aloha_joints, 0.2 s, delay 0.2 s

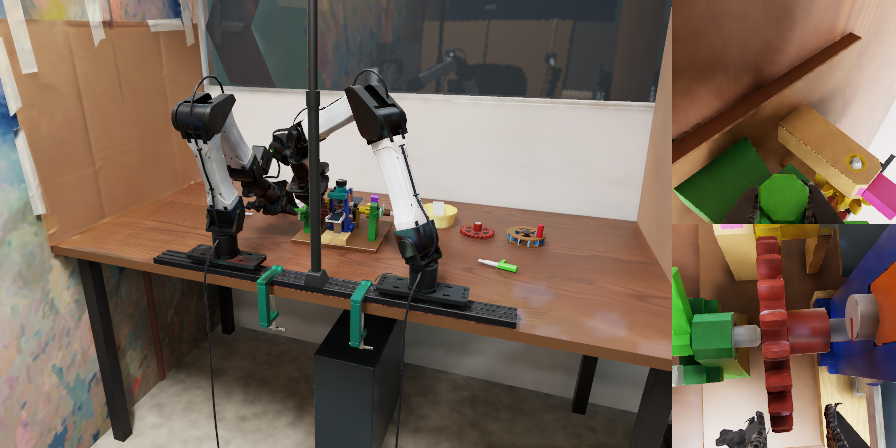R joints 66 113 87 -49 29 60, 250 106 118, 53 -1 -85, 2 -100 3, 21. L joints 2 70 17 9 24 -92, 291 194 75, 67 -37 -64, 70 6 71, 17. Camera -982 -405 575, 88 32 -36, 34 -94 0
[0.033, 1.222, 0.289, 0.163, 0.413, -1.607, 0.18, 1.149, 1.981, 1.510, -0.854, 0.510, 1.048, 0.22]

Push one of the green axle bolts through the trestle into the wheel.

[0.022, 1.215, 0.253, 0.231, 0.415, -1.619, 0.00, 1.154, 1.963, 1.527, -0.852, 0.513, 1.052, 0.22]
